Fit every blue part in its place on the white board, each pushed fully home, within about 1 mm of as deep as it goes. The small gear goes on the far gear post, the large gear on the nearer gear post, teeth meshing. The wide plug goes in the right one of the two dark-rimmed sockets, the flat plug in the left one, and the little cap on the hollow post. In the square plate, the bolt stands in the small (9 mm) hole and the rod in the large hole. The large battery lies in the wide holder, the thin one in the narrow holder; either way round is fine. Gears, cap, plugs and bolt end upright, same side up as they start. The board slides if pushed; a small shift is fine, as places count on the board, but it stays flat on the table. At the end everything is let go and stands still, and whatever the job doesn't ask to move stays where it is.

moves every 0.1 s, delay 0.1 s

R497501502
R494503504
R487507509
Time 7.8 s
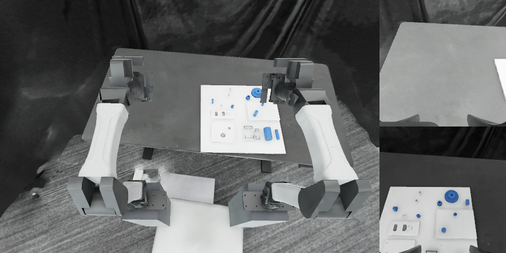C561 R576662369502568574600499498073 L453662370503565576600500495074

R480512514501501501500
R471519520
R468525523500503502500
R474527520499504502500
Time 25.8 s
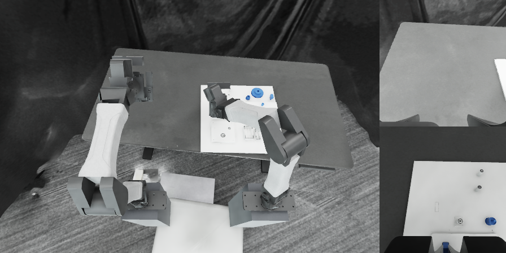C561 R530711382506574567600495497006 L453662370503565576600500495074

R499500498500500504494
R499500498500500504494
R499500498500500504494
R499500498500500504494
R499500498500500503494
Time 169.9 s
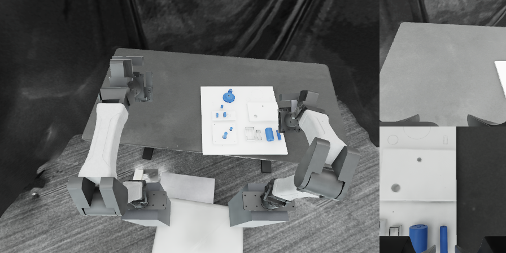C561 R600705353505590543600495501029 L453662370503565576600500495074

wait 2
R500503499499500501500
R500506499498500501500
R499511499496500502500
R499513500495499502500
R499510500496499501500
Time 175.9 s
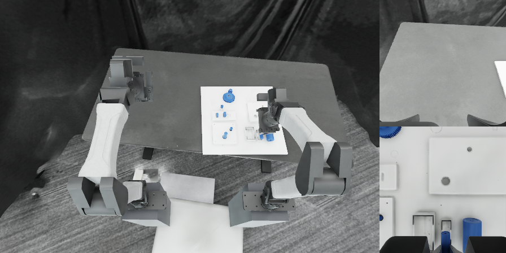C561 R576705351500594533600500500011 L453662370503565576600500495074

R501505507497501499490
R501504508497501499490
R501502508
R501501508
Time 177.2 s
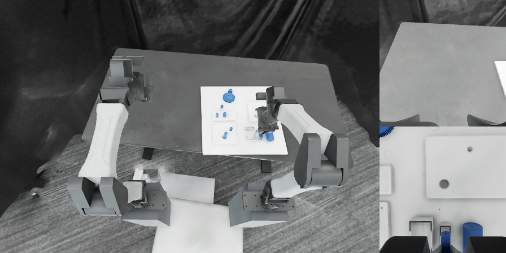C561 R577707352501596529600499499011 L453662370503565576600500495074

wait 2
R499502500499500500490
R499505500498500499490
R500507500497500499490
R500507499
R501506500498500500490
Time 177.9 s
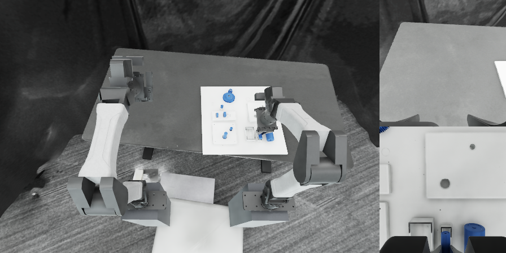C561 R576709352502596526600498500011 L453662370503565576600500495074

R501505500498500500490
R500505501
R501505501498500500490
R501504502500500500490
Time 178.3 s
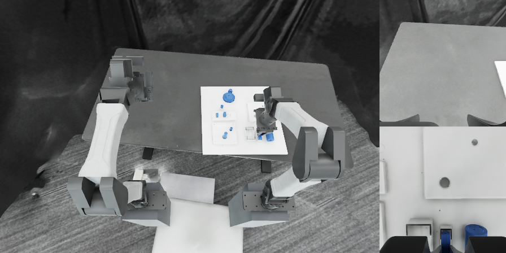C561 R576710352502597524600498500011 L453662370503565576600500495074

R500503504502500500490
R500503503505500500490
R500504503507500500490
R500504501509500501490
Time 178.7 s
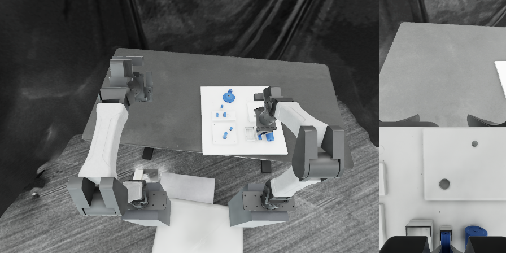C561 R576711353502597526600498500011 L453662370503565576600500495074

R500502499510500501490
R500499500508500501490
R500500501506500500490
R500500501504500500490
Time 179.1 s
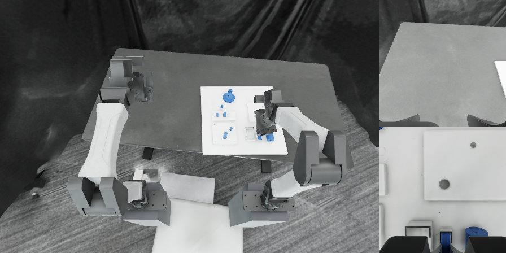C561 R576711353502595531600498499011 L453662370503565576600500495074

R500500500503500500490
hold
hold
hold
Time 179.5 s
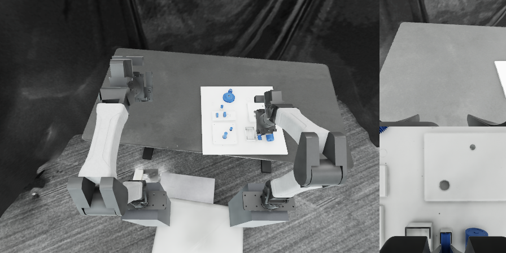C561 R576712353502594533600498499011 L453662370503565576600500495074

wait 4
R500500499498500500490
R500500499497500500490
R501500499497500500514
R501500499497500500511
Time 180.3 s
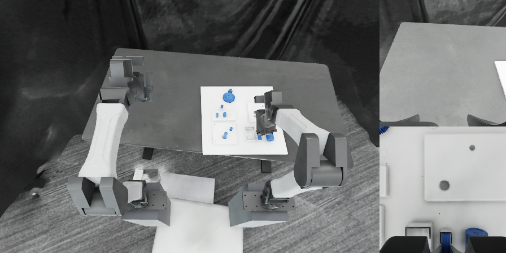C561 R576712353502594534600498499011 L453662370503565576600500495074

R500497499498500500511
R499494499500500500500
R499485500503500500500
R499475500507500500500
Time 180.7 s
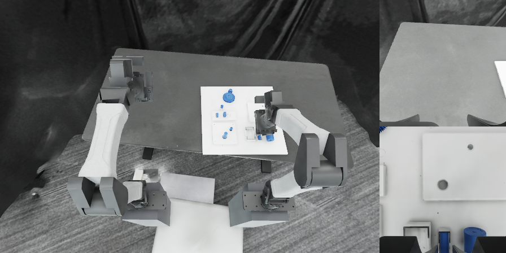C561 R577711353503594534600497499022 L453662370503565576600500495074

R501467500511500500500
R502464499512500500500
R507472496509500500527
R513482493505499499527
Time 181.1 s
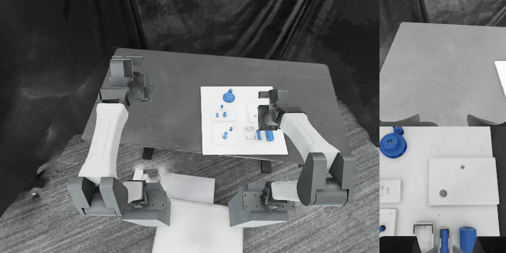C561 R577700355503587548600497499027 L453662370503565576600500495074

R519494492500499499516
R523502491497498498500
R519505491496497499500
R514507492496496500500
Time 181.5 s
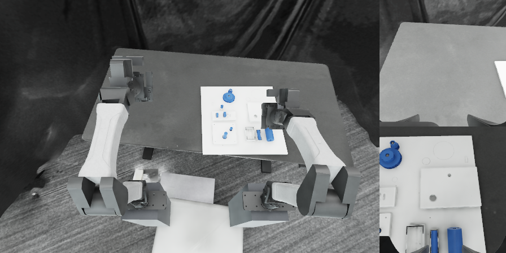C561 R584695355507584554600495495050 L453662370503565576600500495074

R510509492495496500500
R508509493495496501500
R506509494495496501500
R504512494494496501500
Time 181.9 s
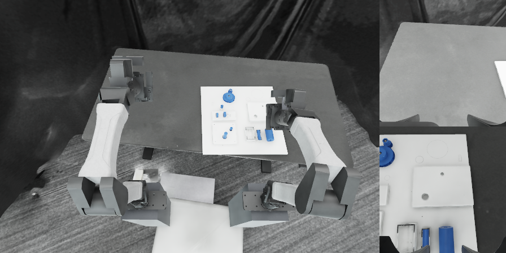C561 R587696354506584553600495496050 L453662370503565576600500495074

R502515494493497501500
R501515495493497502500
R500514495493497502500
R500512495494498502500
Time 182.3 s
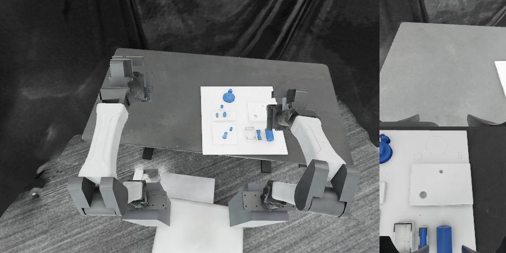C561 R588698354505586551600495498050 L453662370503565576600500495074

R499510496495498501500
R499509496495498501500
R500508496495498501500
R500508496496498501500
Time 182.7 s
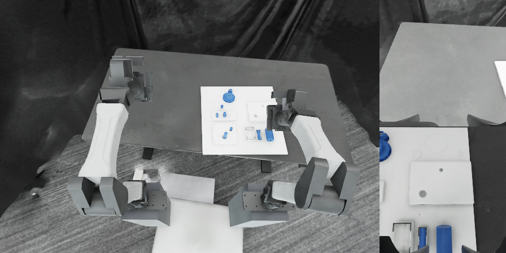C561 R588698354505586550600495498050 L453662370503565576600500495074

R500507496496498501500
R500506496496498501500
R500504496497499501500
R500502497
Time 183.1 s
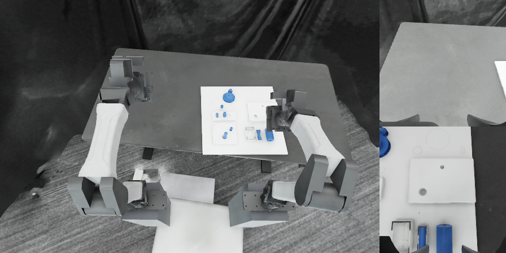C561 R588700353504588547600496500050 L453662370503565576600500495074

hold
hold
hold
hold
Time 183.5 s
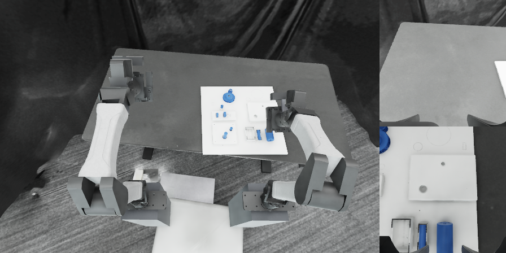C561 R588701352503589546600497500050 L453662370503565576600500495074

R500498502
R500498502
R500498502
R500498501
R500499501
R500498501
R500498502
R500499501
R500499501
R500499501
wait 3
R501502501
R501504501498500500500
R501510501496500500500
R500515501494500501500
R500519500493501501500
R501517500494501501500
R501512502496501500500
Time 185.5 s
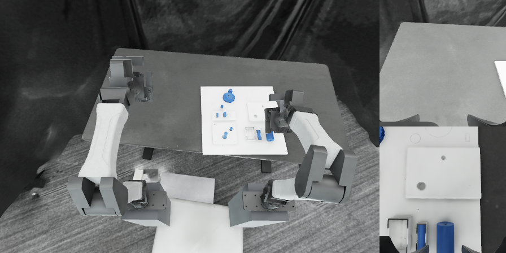C561 R588705352502592540600498500050 L453662370503565576600500495074

R501509503
R501508504498501500500
R502508504
R502509503497501500500
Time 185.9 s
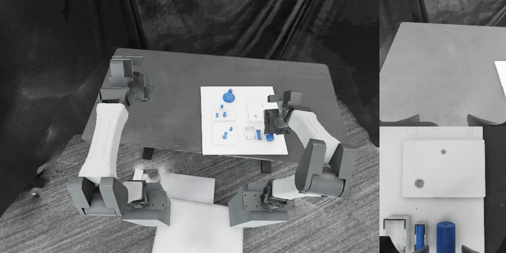C561 R588708352501593537600499500050 L453662370503565576600500495074

R501509503
R502507503
R502506503499501500500
R502505503
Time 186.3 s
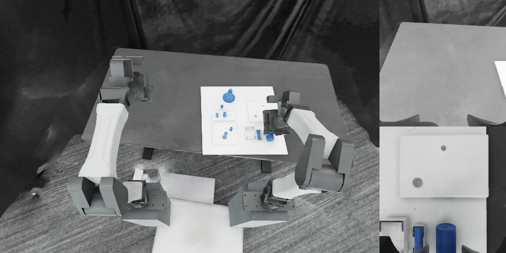C561 R588709352501594535600499500050 L453662370503565576600500495074

R501504503
R501503503
R501502503
R501502503
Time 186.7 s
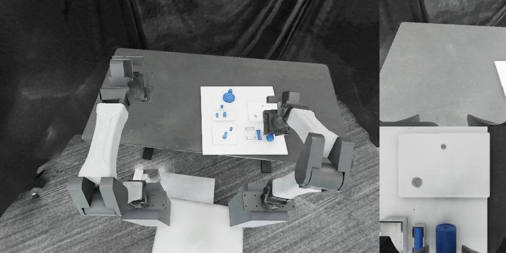C561 R588710352501594534600499500050 L453662370503565576600500495074

R501502503
R501501502
hold
hold
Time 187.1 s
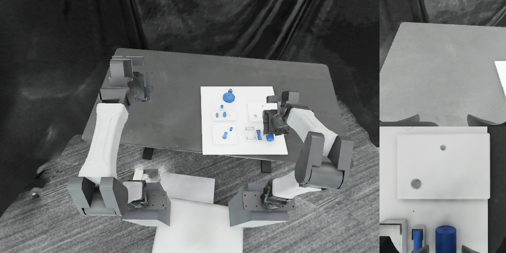C561 R588711352501594534600499500050 L453662370503565576600500495074

hold
hold
hold
R500500500499500500460
R500500499499500500460
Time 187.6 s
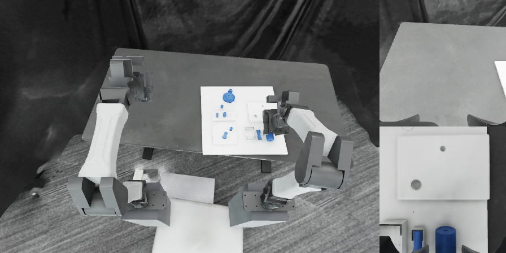C561 R588710353501594535600499500042 L453662370503565576600500495074

R500500499499500500465
R499501498499500500473
R499501497499500500473
R500501498499500500473
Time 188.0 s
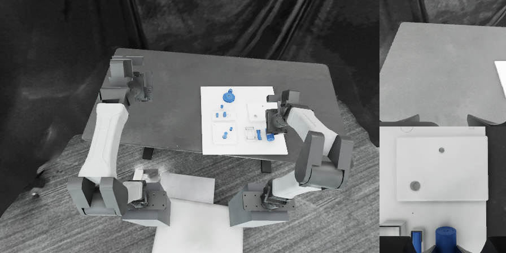C561 R588710353501594534600499499028 L453662370503565576600500495074

R500501498
R500501498
R499501498
R500501498
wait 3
R500498499501499500490
R500495500502499500490
R500488500505499499490
R500480500508499498490
R498471501511499498490
R497468500512500498490
R489474498508500499490
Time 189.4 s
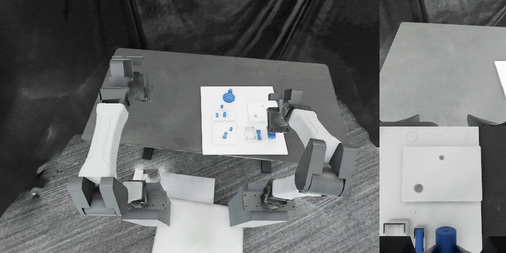C561 R588703354503590543600497499028 L453662370503565576600500495074

R480481497504500500490
R467489497498500502490
R462492499496501503490
R471492502497502502490
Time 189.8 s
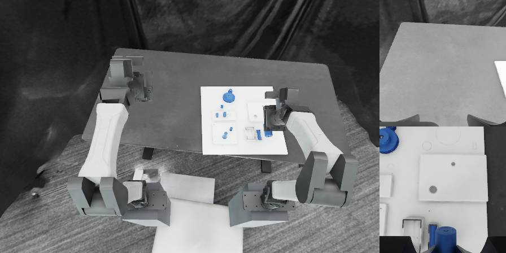C561 R579699353501590543600498502028 L453662370503565576600500495074

R476496502496503502490
R479500500494504501490
R479500500494503501490
R483499500496502501490
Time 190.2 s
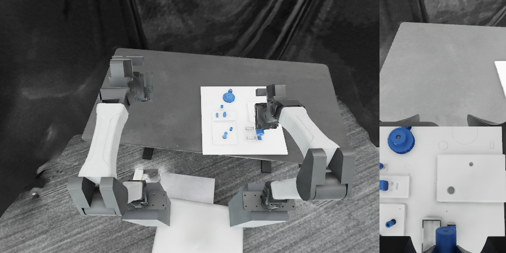C561 R571699354500593538600500501028 L453662370503565576600500495074

R488500500497502500490
R491502500497502500490
R490503501497502500490
R492502502497501500490
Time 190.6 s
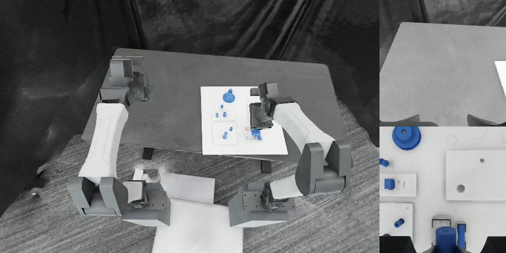C561 R568701354500594534600500500028 L453662370503565576600500495074

R494502502
R497503503498501500490
R498504502
R498504502498500499490
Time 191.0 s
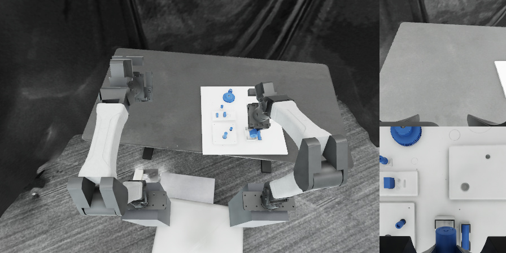C561 R567702353500595530600500499028 L453662370503565576600500495074

R498502503
R498500503
R498498503
R498497503
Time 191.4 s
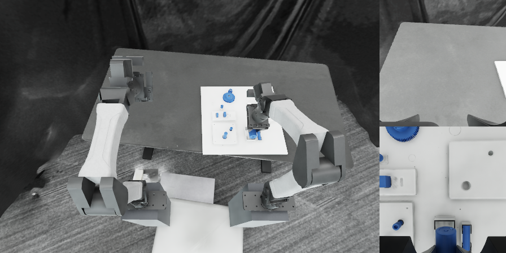C561 R567704353501596528600499499028 L453662370503565576600500495074

R498497503
R498497503
R498497503
R499498503
R500498502
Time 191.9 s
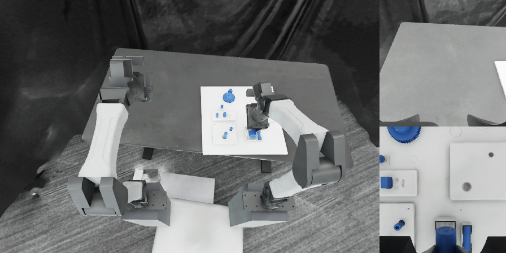C561 R566703354501596529600499499028 L453662370503565576600500495074

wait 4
R500503500499500500490
R500505500498500500490
R500507500
R500508500497500500490
